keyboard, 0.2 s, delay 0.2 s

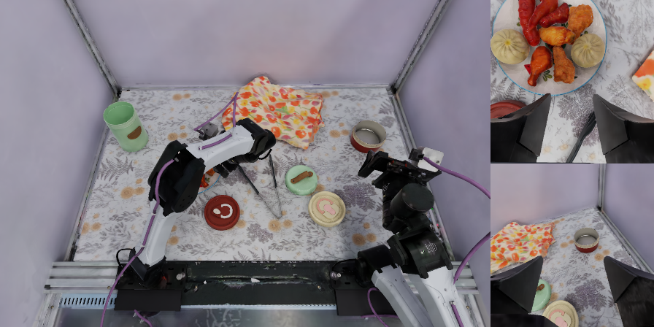R 343 643 400, 25 1 97, 96 15 -25, 87. L -96 847 520, -64 66 39, 49 -4 87, 58. Camera 937, -1 86 52, 100 2 0

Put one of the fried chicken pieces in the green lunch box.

L> d3 f3 w2 q1 x1
